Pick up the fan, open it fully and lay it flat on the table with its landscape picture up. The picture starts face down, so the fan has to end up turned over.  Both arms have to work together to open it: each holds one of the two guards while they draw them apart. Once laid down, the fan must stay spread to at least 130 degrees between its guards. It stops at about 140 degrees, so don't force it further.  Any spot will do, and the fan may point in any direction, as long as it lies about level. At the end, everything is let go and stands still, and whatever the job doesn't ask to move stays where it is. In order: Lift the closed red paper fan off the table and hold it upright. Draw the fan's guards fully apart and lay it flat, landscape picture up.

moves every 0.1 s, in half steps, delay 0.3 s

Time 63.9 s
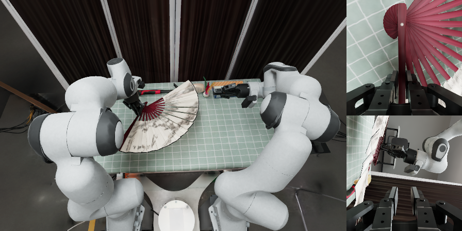C560 R554715408400499494502401486019e596637327 L454745392513598486590482459010e443617302

R499496497 L484568499524524514490
R499496497 L488568497512514508490
R498498496 L491566499503506502490
R498500496 L493560507
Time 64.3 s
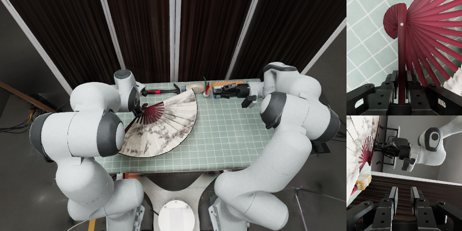C560 R555715408400499494502401485019e596637327 L451754393502600503583500444010e443617302

R498502496 L492558512
R498502496 L493556510
R498502496 L493550510
L493548510
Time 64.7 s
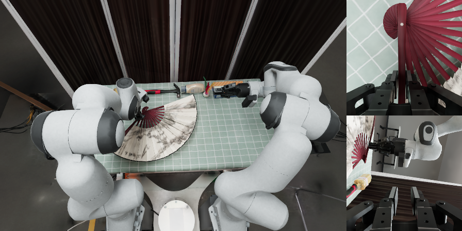C560 R554715408400500493501401485019e596636327 L451759392501600505581502442010e443618304

L496540509
L496538509
L498538511
L498540511
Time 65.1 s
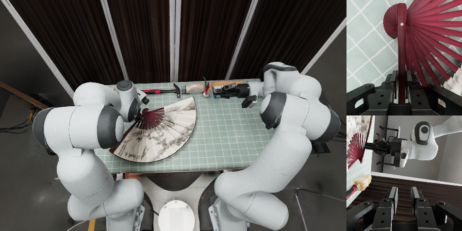C560 R554715407400499493501401486019e596636326 L450763392501600505581502441010e442619307

L498538511
L498534511
L497530512
L497526512
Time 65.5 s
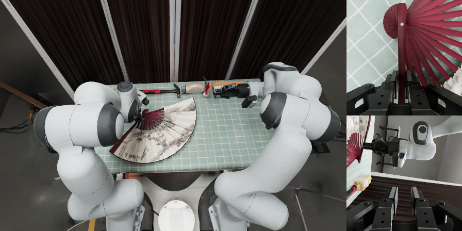C560 R554715407400500493501401486019e596636326 L450765392501600505581502441010e442620309

L497524512
L497522512
L499516512
L501510510
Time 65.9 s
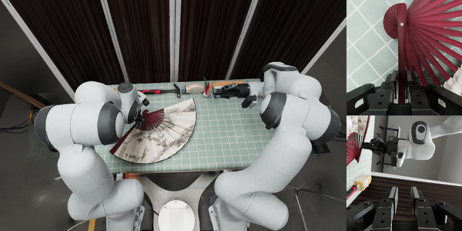C560 R554715407400500493501401486019e596636326 L450767392501600505581502442010e441621311

L501502506
hold
L498494499
L499494497
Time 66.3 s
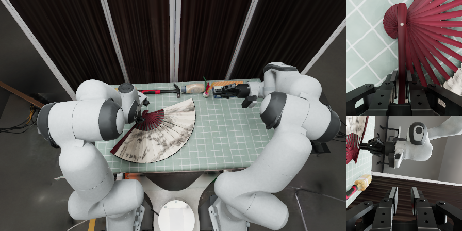C560 R554715407400500494501401486019e596636326 L450769393501600504582501442010e441622314

L498494496
L498494496
L498494496
L498494496
L498494496
L498494496
L498494496500500500514
L499494494500500500509
L499496494499500502509
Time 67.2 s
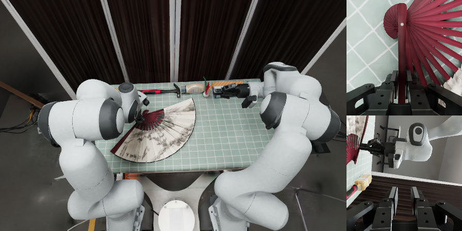C560 R554715407400500494501401486019e596636326 L450769394501600504582501442010e441623314

L499498494
L498500492
L500502493
L500502493
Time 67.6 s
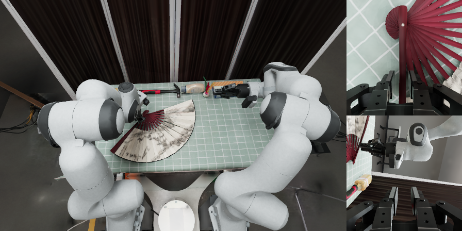C560 R554715407400500494501401486019e596636326 L450768394501600505582502442019e441622314

L501502496
hold
hold
L501480498
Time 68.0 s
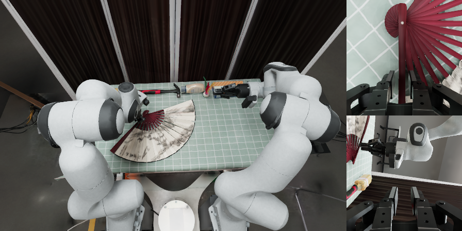C560 R554715407400500494501401486019e596636326 L450769393501600504582502442019e441622314

L501460498
L503418502501500498540
L508382506501500498540
L518358510502502497540
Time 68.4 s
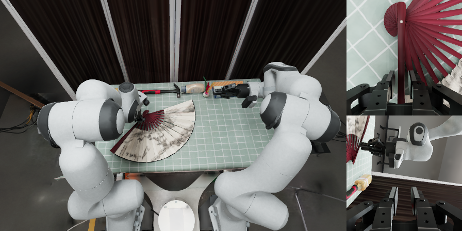C560 R554715407400500494501401486019e596636326 L450768393500600503582502442019e441622312

L525346517502504497540
L532358524502504494540
L536378529502504494528
L534426525501504491516
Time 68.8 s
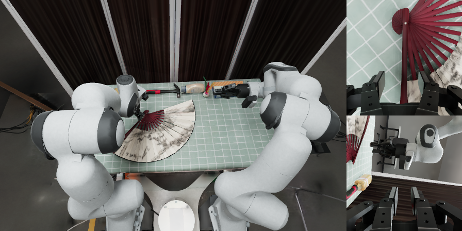C560 R554715407400500494501401486019e596636326 L449753393498600503582504443051e444617302

L527466521499506490500
L523498516498504489500
L520510513497504491500
L520510513497504491500
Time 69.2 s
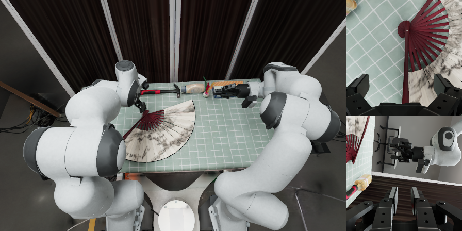C560 R554715407400500494501401486019e596636326 L451735395496600505582507444085e446614289

L520510513498504489500
L517510514497504491500
L510508514497504493500
L503508514
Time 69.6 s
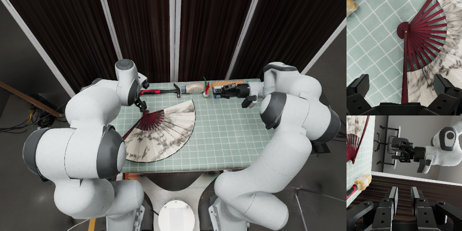C560 R554715407400500494501401486019e596636326 L452734395498600505582505443085e446614289

L499504512
L498502506
hold
L499496497
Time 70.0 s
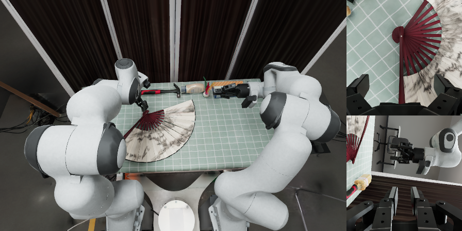C560 R554715407400500494501401486019e596636326 L454735397501600504581502442085e446614291

L501496496
L499496494
L499496494
L499496494
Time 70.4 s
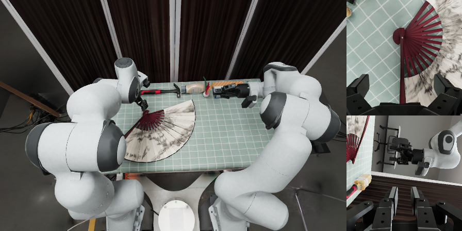C560 R554715407400500494501401485019e596636326 L454735398501600504581501442085e446614292

L499496494
L499496494
L499496494
L499496494
L499496494
L499496494
L499498494
L499500494
L499502494
L499502497
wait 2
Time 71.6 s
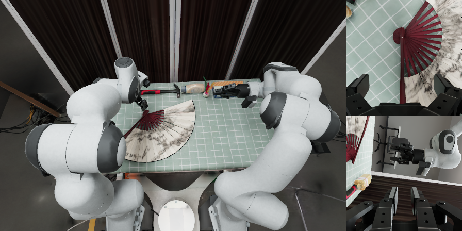C560 R554715407400500494501401485019e596636326 L454735397501600504581502442085e446614292

hold
hold
hold
hold
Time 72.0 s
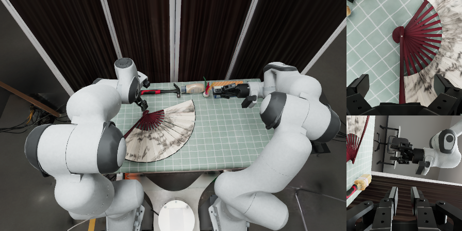C560 R554715407400500494501401485019e596636326 L453735397501600504581502442085e446614291

done
